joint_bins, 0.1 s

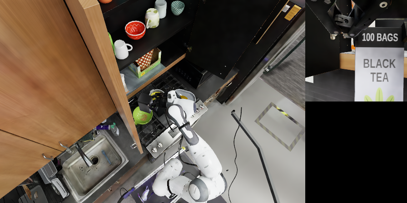R joints 15 -43 -47 -139 37 137 -85, 469 -203 736, 79 45 -41, 49 -87 0, 63. Camera 30 103 1817, 34 -27 -90, -62 -79 0

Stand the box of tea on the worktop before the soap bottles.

130 128 124 126 128 127 123 66
